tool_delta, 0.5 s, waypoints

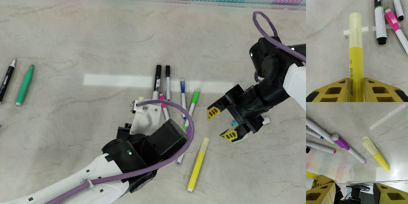R 154 664 190, -55 80 -23, 58 17 -79, 41. L -35 693 187, -9 79 61, 97 20 -12, 14. Camera 755, 0 94 35, 100 0 0

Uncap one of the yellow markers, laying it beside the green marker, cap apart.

R462455529508478464501 L491522444497516547486
